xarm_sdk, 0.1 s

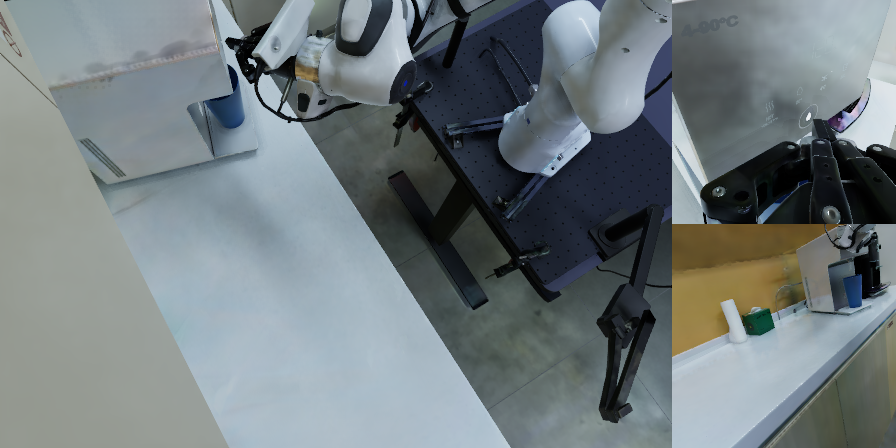R 543 -347 280, 50 -79 -35, -85 -53 -1, 1. Camera 674 239 1082, -14 -25 -96, -86 50 0
arm.set_servo_cartesian([543.1, -347.0, 280.0, -179.0, -69.7, -58.9])
arm.set_gripper_position(7)

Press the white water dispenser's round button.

arm.set_servo_cartesian([540.1, -345.9, 281.3, -179.0, -69.8, -58.8])
arm.set_gripper_position(1)
